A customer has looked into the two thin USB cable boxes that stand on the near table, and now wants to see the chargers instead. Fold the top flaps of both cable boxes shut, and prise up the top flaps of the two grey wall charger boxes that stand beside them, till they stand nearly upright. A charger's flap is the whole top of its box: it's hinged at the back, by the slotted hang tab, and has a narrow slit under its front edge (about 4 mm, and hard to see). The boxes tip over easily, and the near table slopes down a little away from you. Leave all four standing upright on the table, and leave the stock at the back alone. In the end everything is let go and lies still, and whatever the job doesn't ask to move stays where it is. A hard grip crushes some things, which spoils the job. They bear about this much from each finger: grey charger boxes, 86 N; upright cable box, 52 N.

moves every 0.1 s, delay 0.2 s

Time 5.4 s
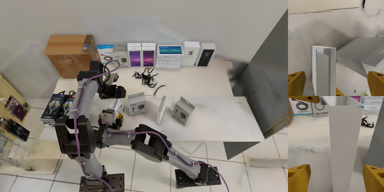C557 R454700358522521595598497478057 L460682372541588525591462482070

R503501501500501498490 L497490501506500503500
R501501499500500499490 L497491501505500502500
R500502499500500499490 L498495501504500502500
R499501499500500500490 L498500501
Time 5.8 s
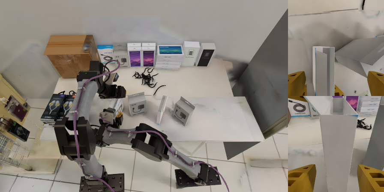C557 R455700359524520595597496476043 L460680372540587527591464481070

R499501499500500500490 L499503501
R499501500500500500490 L500502501
R498500500500500501490
R498499500500500501490
